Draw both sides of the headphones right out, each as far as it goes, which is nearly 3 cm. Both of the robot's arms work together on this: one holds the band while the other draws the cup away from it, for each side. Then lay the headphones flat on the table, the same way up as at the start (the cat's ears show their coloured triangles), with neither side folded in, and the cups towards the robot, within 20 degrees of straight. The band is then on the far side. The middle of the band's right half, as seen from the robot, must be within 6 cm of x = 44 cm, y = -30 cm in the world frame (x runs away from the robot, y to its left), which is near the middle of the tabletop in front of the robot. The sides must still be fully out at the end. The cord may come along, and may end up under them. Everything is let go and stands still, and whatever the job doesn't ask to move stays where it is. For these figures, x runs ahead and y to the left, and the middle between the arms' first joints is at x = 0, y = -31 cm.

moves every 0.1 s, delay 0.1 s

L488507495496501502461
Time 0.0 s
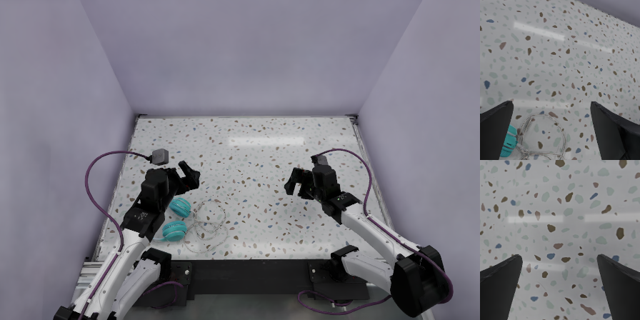C556 R556712362475564572595531505088 L456686358514539591592461503087

L475514490492502504461
L465521485488504506472
L465523481487507507500
L470522478487511507500
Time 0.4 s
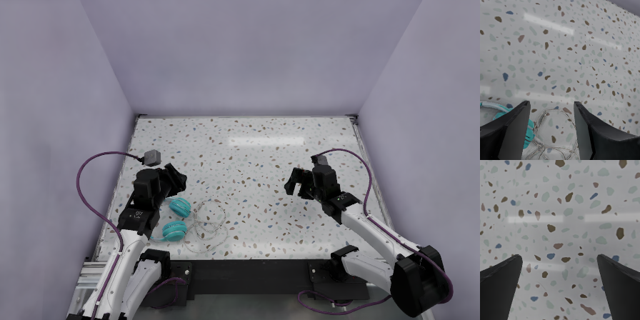C556 R556712362475564572595531505088 L447691356508547588593464511048

L474520478487513507500
L474518478487514507500
L474516480488514507500
L474516481488514507500
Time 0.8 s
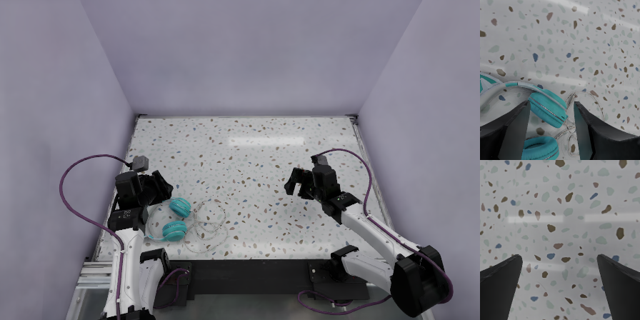C556 R556713362475564572595531505088 L434698350507560580594470514048

L473516481489514507500
L472514481489514507500
L471513482490514507500
L471515483490514507500
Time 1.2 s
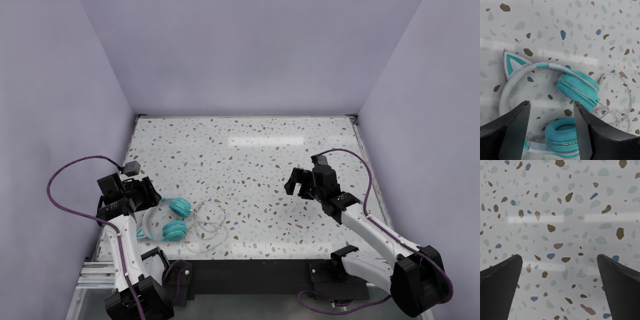C556 R556713362475564572595531505088 L425705345508571570596475514048

L472516484491514507500
L474516486491513507500
L481509490495511505500
L488509495498510504500
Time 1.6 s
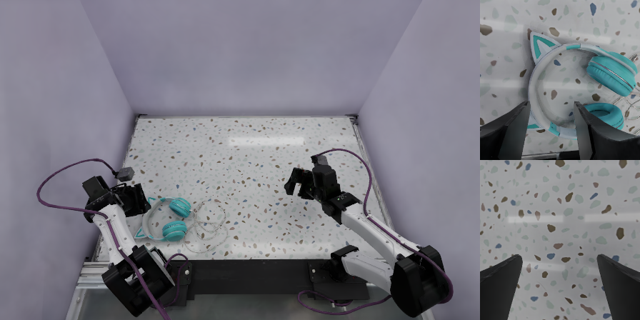C556 R556713362475564572595531505088 L414714338510581557598481510048

L492509497500507504500
L495512499500506503500
L496514499500505502500
L496515499500503501500
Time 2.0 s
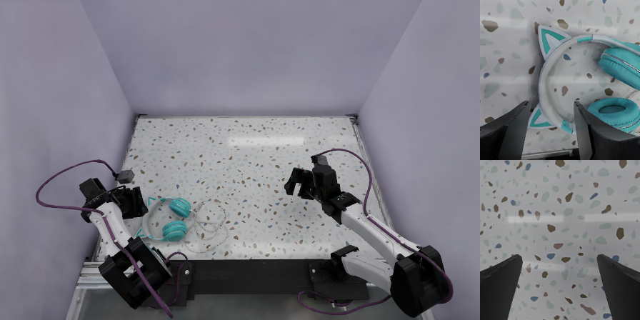C556 R556713362475564572595531505088 L411716337510583555599484506048

L495512500500503501500
L495510500501502502500
L496510501501502502500
L496510500
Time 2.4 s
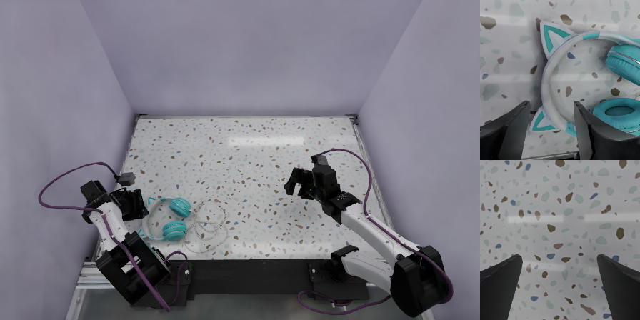C556 R556713362475564572595531505088 L411720336511584554599484505048

L496509500
L496506500
L497504500
L498502500
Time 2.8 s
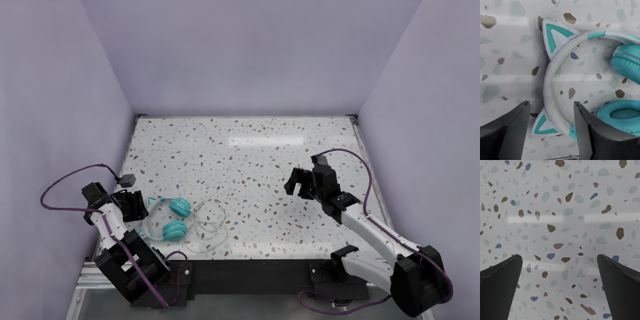C556 R556713362475564572595531505088 L410723336510584554599485505048

L499502500
L499502499
L500502499
L500502499
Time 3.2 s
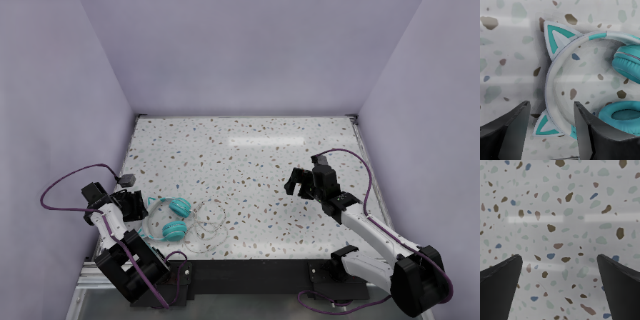C556 R556713362475564572595531505088 L410723336510584554599486504048

hold
hold
hold
hold
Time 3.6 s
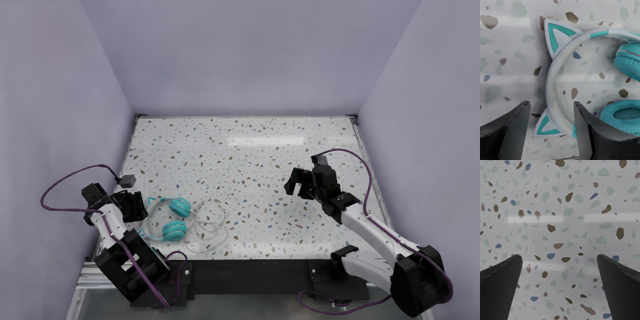C556 R556713362475564572595531505088 L409723336510584554599486503048

hold
L501503501
L502505501
L502508501
L502508501
L502507502
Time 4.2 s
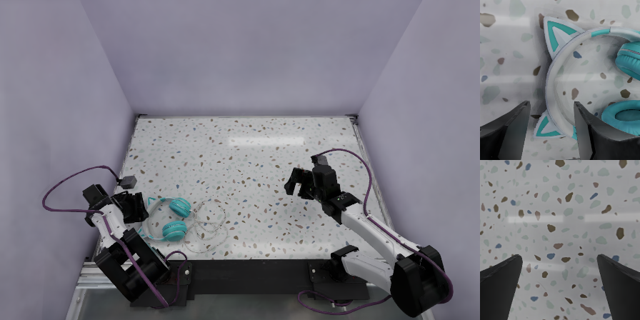C556 R556713362475564572595531505088 L410725336510584553599486503048

L502507503
L502507503
L502508503500501500500
L502508503
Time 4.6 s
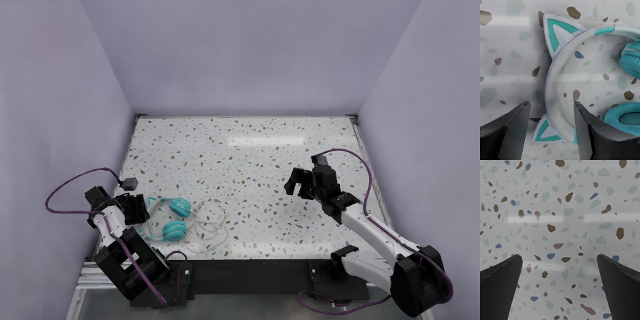C556 R556713362475564572595531505088 L410728336510584554599486503048

L501506503
L502507503
L502507503
L502508502
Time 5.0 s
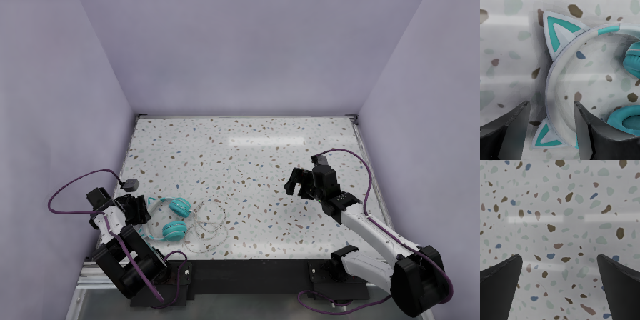C556 R556713362475564572595531505088 L410730336511584553599486503048

L502508503
L501507503
L501507503
L501508503
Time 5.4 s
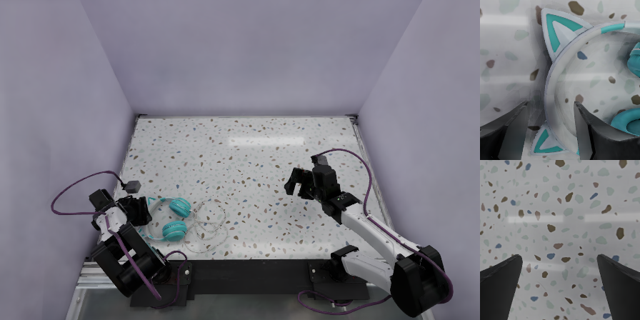C556 R556713362475564572595531505088 L411733336511584553599485503048

L501508503
L501509503
L501507503
L500504503
